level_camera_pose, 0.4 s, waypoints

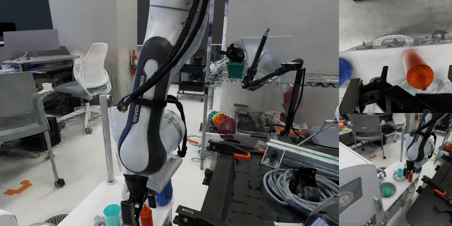R -67 498 500, 11 99 -5, -40 0 -92, 88. Camera 563, 0 34 94, 100 0 0
R483624375511599495460500408088

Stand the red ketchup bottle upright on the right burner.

R483625375512599496461501408048
